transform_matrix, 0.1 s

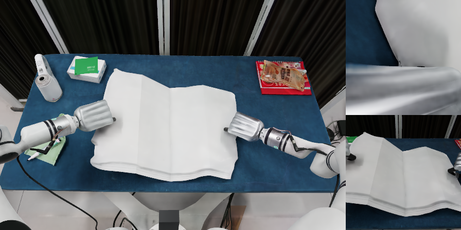R 402 -245 12, 2 10 -100, 37 92 10, 9, tips -18 98 106, -36 111 135, -42 82 97, -58 80 90, -63 82 58. L 399 241 93, 23 9 -97, 33 -94 -1, 8, tips 5 96 111, 22 106 139, 29 82 92, 42 78 76, 60 72 74. Camera 21 -2 842, 48 -1 -88, 1 -100 1
right matrix: -0.928 0.371 0.022 0.402 0.371 0.924 0.097 -0.245 0.015 0.098 -0.995 0.012; gripper: 0.009; thumb: -0.018 0.098 0.106; index: -0.036 0.111 0.135; middle: -0.042 0.082 0.097; ring: -0.058 0.080 0.090; little: -0.063 0.082 0.058
left matrix: 0.915 0.328 0.234 0.399 0.315 -0.945 0.088 0.241 0.250 -0.007 -0.968 0.093; gripper: 0.008; thumb: 0.005 0.096 0.111; index: 0.022 0.106 0.139; middle: 0.029 0.082 0.092; ring: 0.042 0.078 0.076; little: 0.060 0.072 0.074

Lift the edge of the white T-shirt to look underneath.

right matrix: -0.929 0.369 0.022 0.402 0.370 0.924 0.097 -0.245 0.015 0.099 -0.995 0.012; gripper: 0.000
left matrix: 0.913 0.335 0.232 0.401 0.324 -0.942 0.085 0.203 0.247 -0.002 -0.969 0.124; gripper: 0.000; thumb: 0.005 0.096 0.112
